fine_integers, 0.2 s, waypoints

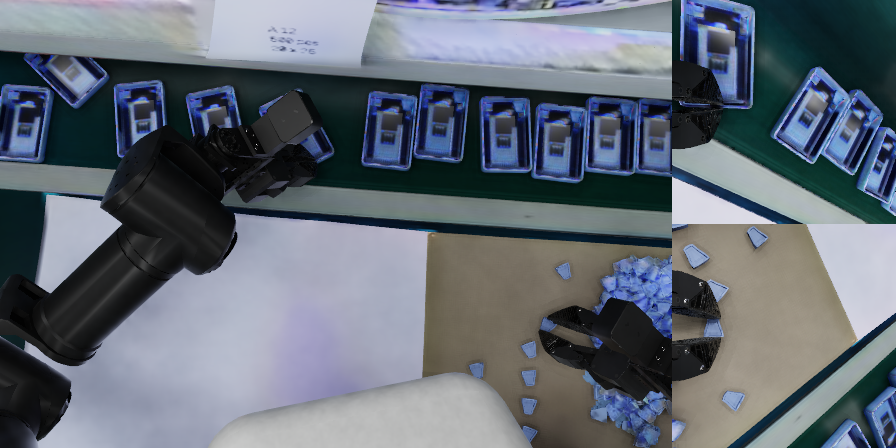R 227 -277 12, 25 43 -86, 86 -50 0, 17. L 436 74 15, 28 -45 -85, -85 -53 0, 2. Camera 185 18 953, 17 1 -98, 7 -100 0
22697,-27679,1204,-24329,-13988,-6546,1719,43581,7434,1529,24350,-13577,6991,165

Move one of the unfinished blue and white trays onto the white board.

22697,-27679,2704,-24368,-13926,-6479,1234,43581,7434,3029,24333,-13438,7123,0
